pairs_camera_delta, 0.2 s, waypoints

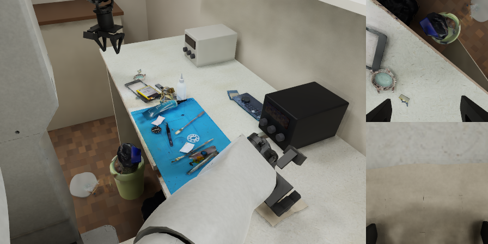R 222 181 698, 42 54 73, 49 54 -69, 89. L -281 -281 1097, 1 79 62, -90 -27 36, 59. Camera 583, 0 -79 -61

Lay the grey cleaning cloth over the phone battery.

R: position x=-2 y=+4 z=+3 rotation rx=-0.2 ry=-0.1 rz=+0.2 | L: position x=+0 y=+0 z=+0 grip=+1
